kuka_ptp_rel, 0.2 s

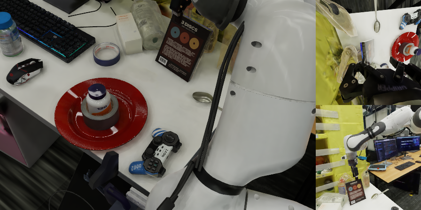R joints 17 38 21 -82 -5 110 -41, 555 395 189, -18 3 -98, -96 21 18, 88. Camera -229 -17 875, 53 35 -77, 56 -83 1

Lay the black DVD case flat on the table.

PTP_REL {A1 0.05, A2 1.33, A3 -0.05, A4 2.39, A5 -0.38, A6 -1.52, A7 -0.76}
GRIP(87.2)
